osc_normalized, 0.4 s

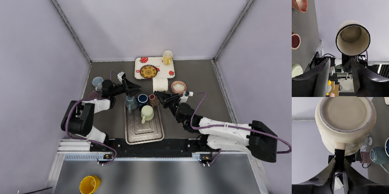R 246 -35 253, 92 40 -1, -1 0 -100, 14. L 308 85 211, 36 -93 -1, 1 0 100, 40. Camera -108 18 852, 48 3 -88, 0 -100 -4

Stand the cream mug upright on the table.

[-0.001, 0.004, 0.001, 0.006, 0.008, 0.000, 1.00, 0.000, 0.000, 0.000, 0.000, 0.000, 0.000, 0.06]
